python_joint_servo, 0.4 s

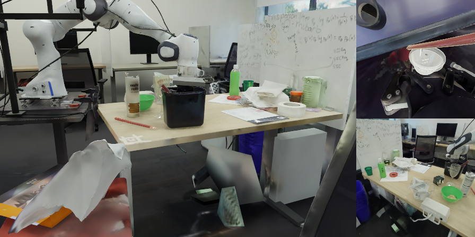R joints -18 63 -15 -66 16 122 -118, 653 -343 52, -8 4 -100, -99 15 8, 84. Camera 451 -1581 382, 14 95 -27, 99 -14 0
arm.servo_j([-0.317, 1.105, -0.256, -1.150, 0.284, 2.132, -2.057])
arm.gripper.move(0.084)

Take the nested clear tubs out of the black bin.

arm.servo_j([-0.313, 1.127, -0.267, -1.121, 0.280, 2.133, -2.055])
